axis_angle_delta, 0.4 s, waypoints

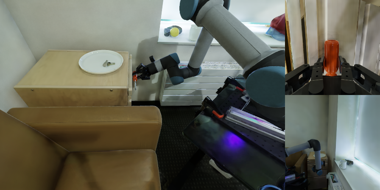R 674 118 -64, 57 66 -49, -32 -37 -87, 28. Camera 110 630 516, 49 -51 -71, -69 -72 5

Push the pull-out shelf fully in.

position: 0.6 0.7 -0.5; gripper: 0.0
